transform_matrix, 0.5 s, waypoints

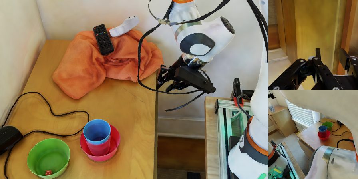R 272 -321 -35, 50 4 -87, 86 7 50, 40. Camera 267 442 774, 10 -67 -74, -99 -15 0
matrix: -0.082 0.863 0.499 0.272 0.997 0.072 0.039 -0.321 -0.003 0.501 -0.866 -0.035; gripper: 0.040

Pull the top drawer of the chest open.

matrix: -0.085 0.858 0.507 0.279 0.996 0.073 0.044 -0.324 0.001 0.509 -0.861 -0.049
